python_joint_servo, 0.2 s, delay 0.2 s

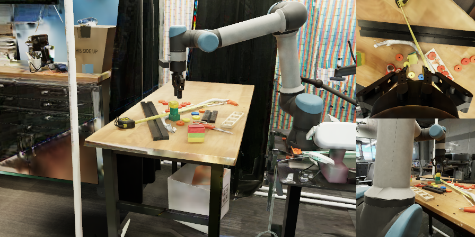R joints -336 -104 -91 -76 90 -9, 581 110 123, -1 -1 -100, 54 -84 0, 40. Camera 189 1500 497, 26 -91 -32, -96 -27 1
arm.servo_j([-5.867, -1.809, -1.591, -1.325, 1.568, -0.156])
arm.gripper.move(0.040)

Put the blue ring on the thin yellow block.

arm.servo_j([-5.962, -1.685, -1.846, -1.186, 1.574, 0.423])
arm.gripper.move(0.045)
